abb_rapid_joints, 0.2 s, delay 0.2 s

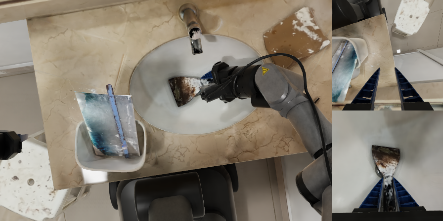R joints -34 -34 45 -43 81 -46 -35, 368 -166 -114, 12 54 -83, 94 20 26, 27. L joints -49 95 -54 -120 -87 -69 62, 296 322 177, -1 -8 -100, 20 98 -8, 40. Camera 317 -42 831, -2 2 -100, -15 -99 -2
T_ROB_R: MoveAbsJ [-34.1,-34.0,45.3,-43.1,80.6,-46.3,-35.3], vmax, fine, tool0;
T_ROB_R: g_MoveTo 27.3;
T_ROB_L: MoveAbsJ [-49.0,95.1,-53.9,-120.0,-87.0,-68.6,62.4], vmax, fine, tool0;
T_ROB_L: g_MoveTo 40.0;

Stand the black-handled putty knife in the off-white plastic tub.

T_ROB_R: MoveAbsJ [-32.3,-40.7,47.5,-57.1,84.0,-45.3,-24.1], vmax, fine, tool0;
T_ROB_R: g_MoveTo 0.0;
T_ROB_L: g_MoveTo 40.6;
